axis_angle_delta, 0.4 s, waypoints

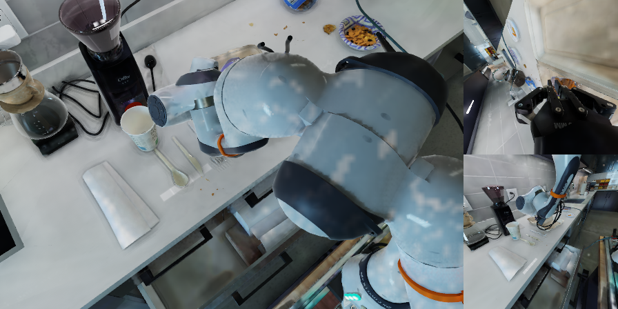R 603 -91 76, 15 -84 -52, 35 54 -77, 11. Camera 149 327 836, 34 -29 -89, -63 -77 0

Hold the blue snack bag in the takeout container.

position: 0.2 0.1 -0.1; rotation: -0.66 -0.55 0.51 0.5; gripper: 0.0
